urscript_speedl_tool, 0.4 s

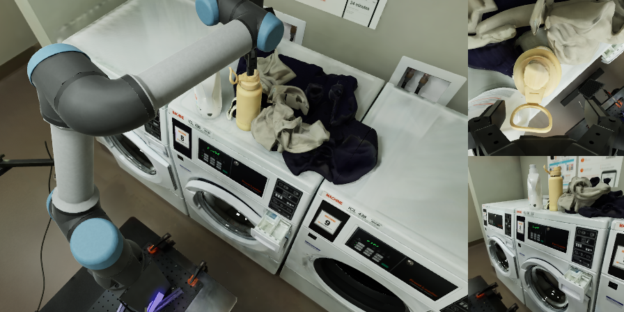R 42 699 813, 1 100 0, 18 0 -98, 85. Camera 1017, 0 83 55, 100 0 0

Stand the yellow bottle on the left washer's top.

speedl(in_tool([0.019, -0.017, 0.003, 0.02, -0.01, 0.02]), a=5)
rq_move(0)
